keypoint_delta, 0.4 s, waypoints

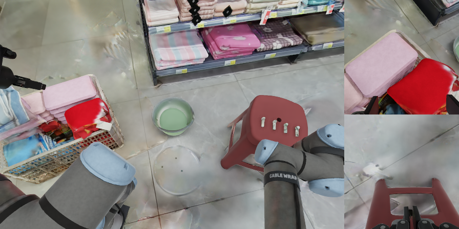R 458 788 204, 0 100 0, -95 0 30, 8. L -531 567 454, 14 88 46, 96 0 -28, 87. Camera 1171, 0 87 49, 100 0 0

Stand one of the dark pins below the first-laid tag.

R523473509491500502507500497 L493500502503500499495500501
